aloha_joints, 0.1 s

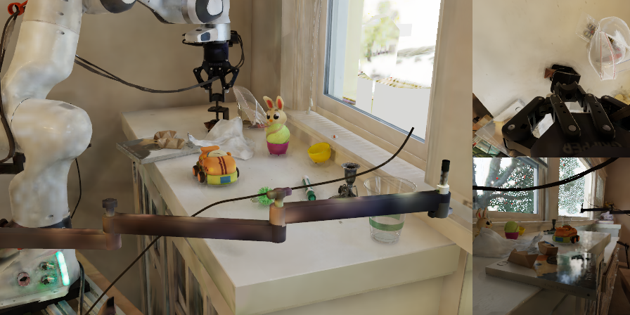R joints 31 25 -9 -86 2 111 154, 627 272 104, 0 -3 -100, 76 -65 2, 34. Camera -326 -1121 515, 56 76 -33, 81 -59 0
[0.548, 0.442, -0.158, -1.503, 0.039, 1.941, 2.692, 0.38]

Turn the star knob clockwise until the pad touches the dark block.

[0.548, 0.421, -0.164, -1.532, 0.066, 1.955, 2.703, 0.39]
